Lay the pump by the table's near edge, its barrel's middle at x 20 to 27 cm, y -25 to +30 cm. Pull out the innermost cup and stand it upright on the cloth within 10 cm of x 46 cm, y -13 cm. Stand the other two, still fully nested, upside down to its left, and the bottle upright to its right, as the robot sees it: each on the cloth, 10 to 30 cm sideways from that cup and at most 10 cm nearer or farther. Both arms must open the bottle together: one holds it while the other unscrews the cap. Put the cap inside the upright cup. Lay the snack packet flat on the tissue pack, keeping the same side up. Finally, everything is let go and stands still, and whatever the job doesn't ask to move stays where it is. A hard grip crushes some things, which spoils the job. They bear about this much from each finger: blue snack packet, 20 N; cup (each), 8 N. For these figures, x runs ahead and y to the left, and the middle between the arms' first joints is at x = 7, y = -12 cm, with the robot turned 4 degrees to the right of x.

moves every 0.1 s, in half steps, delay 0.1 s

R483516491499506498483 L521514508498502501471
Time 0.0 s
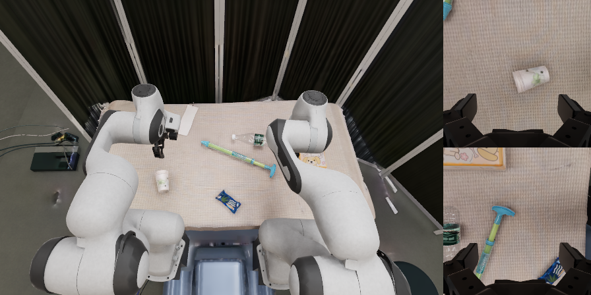C561 R569726368501600500495500400085e563642249 L444729374499600497493497400085e438641258

R468530484498510497483 L542528517497506499471
R450548474498516497486 L565544527496508500474
R437562468498518497495 L582556533495508499483
R433568465500520496500 L589562536492508498492
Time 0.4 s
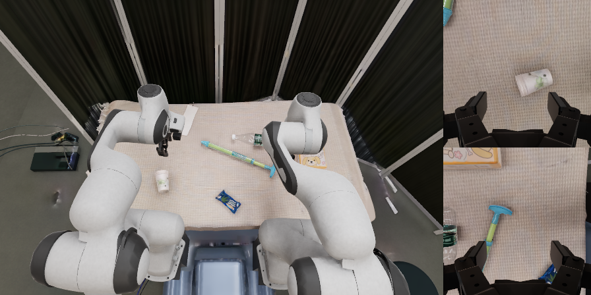C561 R564730366503600498490499400068e562642249 L450733376498600497489497401056e438639263

R432568463500522496500 L590562538492508498500
R432566463501522495500 L589560541492508498500
R434566462501522495500 L587558542492506498500
R434566462502522496500 L589558541492506498500
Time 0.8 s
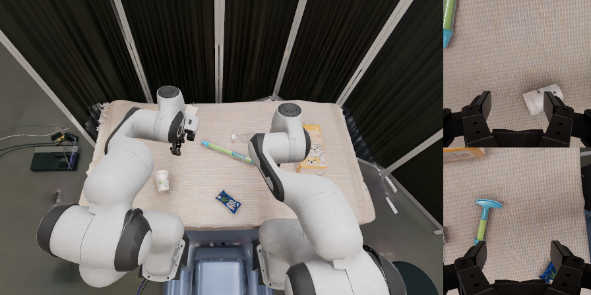C561 R555739361506600497481498402068e561643248 L462741380498600494483494402056e440636274

R437566463502522496500 L589558541492506498500
R437566463501522497500 L590558542492506498500
R439566464500522496500 L592560541494506497500
R438568465500522496500 L592560541494506497500
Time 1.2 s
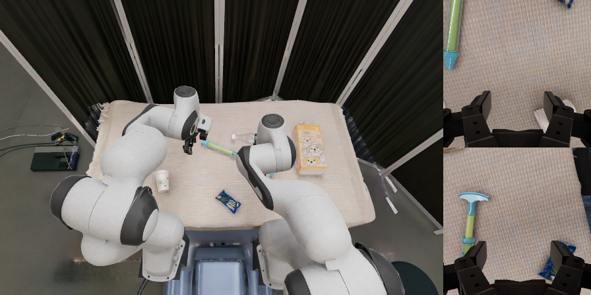C561 R546747357508600496471499404068e560643248 L473749386497600492478491403056e443634288

R436570466498522497500 L591562540491506496500
R434572467498522497500 L591562540491506496500
R434574467497522495500 L591562540492506498500
R434574467495522496500 L591562540492506498500
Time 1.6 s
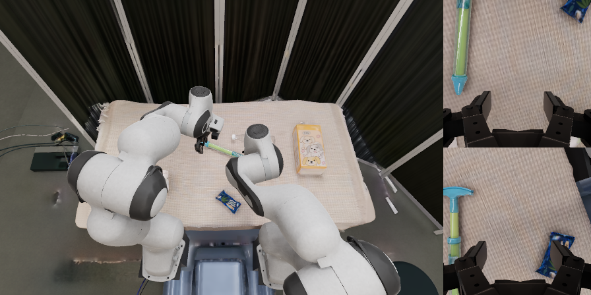C561 R537756352510599495462500408068e559642251 L485757390498599489473489404056e447635301

R433574465495522496500 L591562540492506498500
R433574465495522496500 L590562542493506500500
R434574462495522496500 L588564543493506500500
R432574463496524498500 L586564544494506501500
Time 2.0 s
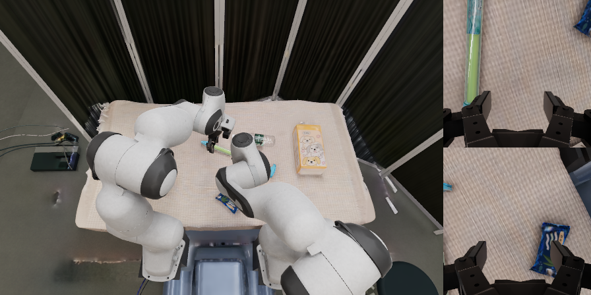C561 R528764348513599494453501412068e557639258 L497764395499599486468486406056e451638315

R432574463495524499500 L585566543494508501500
R433568465495522499500 L580562541496508500500
R444554472493518500500 L561550533
R449546477494516501500 L553544531498504501500
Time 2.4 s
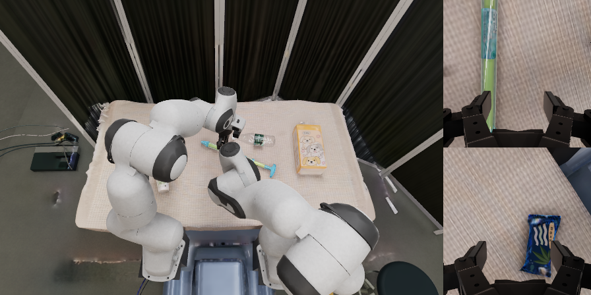C561 R520773343515599492445502416068e554637266 L508772399498599483464484408056e456643326

R455540482494514501500 L546538526
R459538485496514500500 L542532524498502501500
R464534486496512500500 L540530521
R471530489496510500500 L533528517499502503500
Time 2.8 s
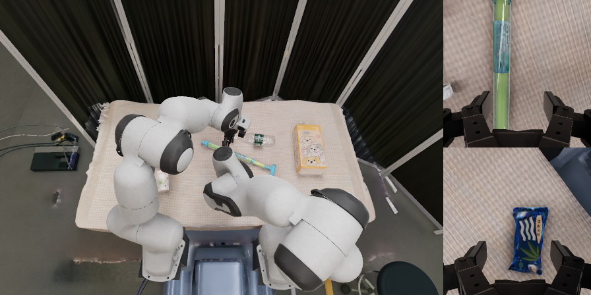C561 R515777340515598490441501419068e552636272 L514776402499598482462483409056e459647332

R477526493497508499500 L527524514
R481524495497508499500 L526522513498502504500
R482524497496508498500 L522520510
R485522497496506498500 L522518510
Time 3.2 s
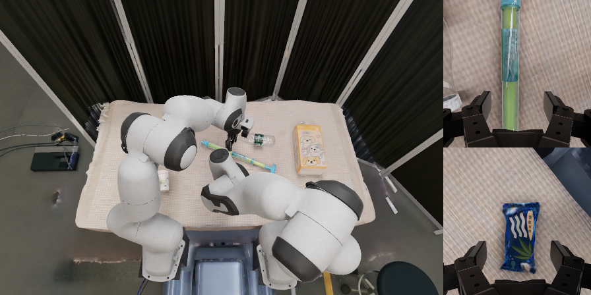C561 R512779339514598489438500421068e551636276 L517778404499598482460483410056e460649335

R483522498497506499500e486500543 L518518508
R487520498 L514514504
R490516499 L510512501
R493512500 L504508500
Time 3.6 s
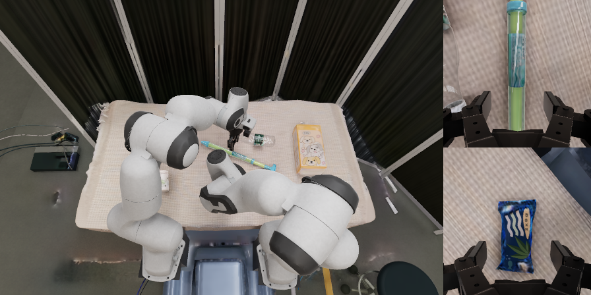C561 R511781339515598488438500422068e550635278 L519780405499598482460483410056e461651337

R493510500 L503506498
R496510500 L502506499
R496510500 L502506499
R497508499 L503506498
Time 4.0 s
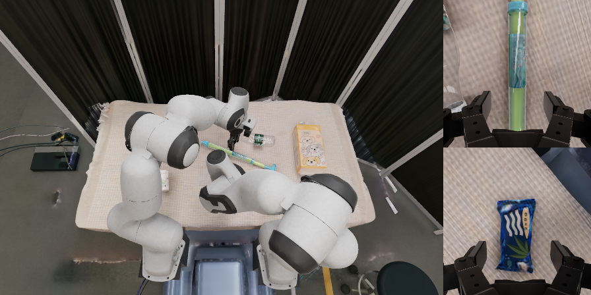C561 R510781339515598488437500422068e550635279 L519780405498598482461482410056e462651337

R497506499 L502504499
hold
hold
hold
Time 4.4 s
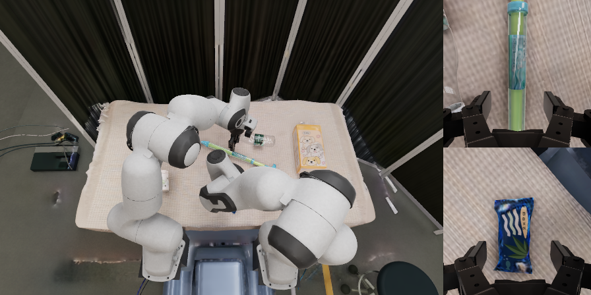C561 R510782339514598487436499423068e550635281 L520780405497598481461481410056e462652338

hold
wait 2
R503524505503500501500 L499524494
R504546507504498502500 L498546489501500497500
R506548503 L499548491
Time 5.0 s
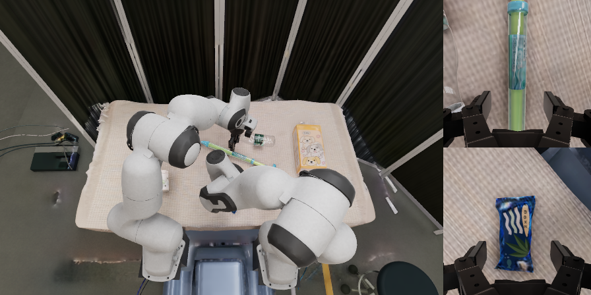C561 R510783340515598490437502422068e549635285 L520782405497598480461481410056e462652339

R508556490 L499556491
R509554488 L499554491
R508552486 L499550491
R507548484 L499542494
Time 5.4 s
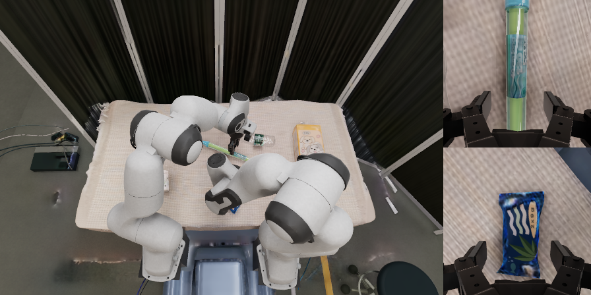C561 R511790341514599491438502422068e550636295 L520789403497598479461480410056e463655342

R505540485 L499536494
R506530487 L501524497
R508524490 L499520498
R510522494 L499518498
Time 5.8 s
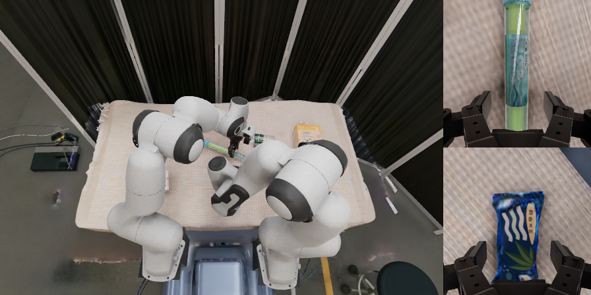C561 R510795339513599490438500422068e552637305 L520793402497598479461480410056e464657343

R510522497 L498520497
R509524495 L498524497
R508522493 L498524497
R503516494 L498518497
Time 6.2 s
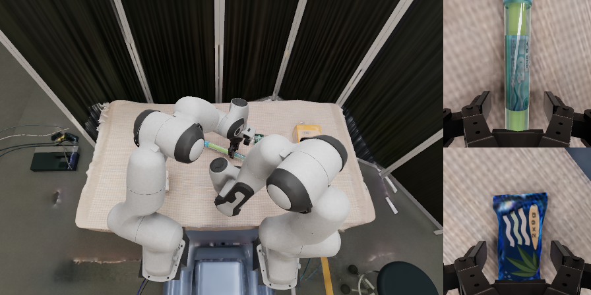C561 R512798340513599490437500422068e553639310 L520796402497598479461480410056e465657344

R500510493 L497512499
R500506496 L497508499
R501504497 L497504502505500497500
L498504501505500497500
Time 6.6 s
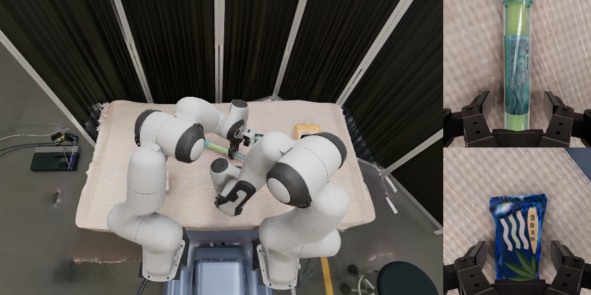C561 R511799339513599489437499422068e553639312 L520797402498598479461480410056e465658345

L497504499
L496500498
L498498497
L499496498
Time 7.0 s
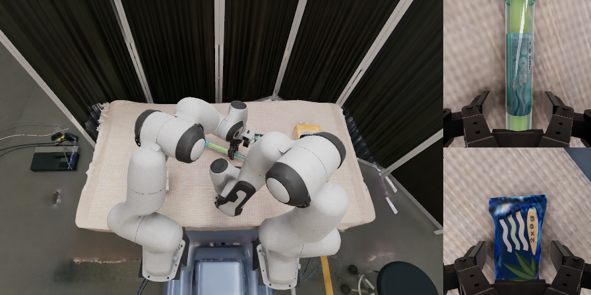C561 R512799339513599489437500422068e553639312 L520798402498598481461482410056e465658345

L499494498
L497492499
L497494499
L499494498
L499496498
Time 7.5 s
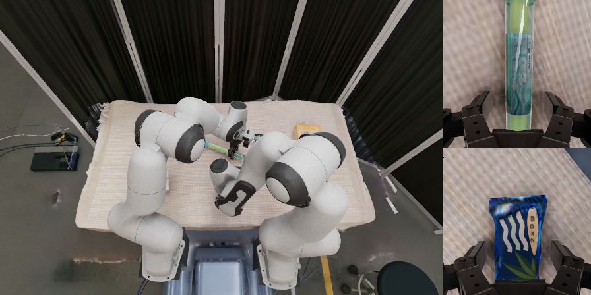C561 R512799339513599489437499422068e553639312 L519797402498598482461482410056e465658344

hold
hold
hold
hold
R500498500500500500481 L502500499499500498460
